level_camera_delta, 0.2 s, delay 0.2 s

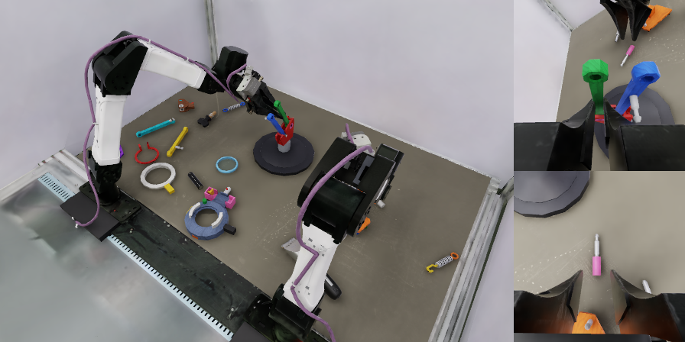R 237 715 625, -17 55 82, 98 -1 21, 38. L 64 599 790, 85 19 -49, -52 50 -69, 11. Camera 776, 0 73 68, 100 1 0

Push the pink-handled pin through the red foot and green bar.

R497527510501500501499 L500500500500500500489
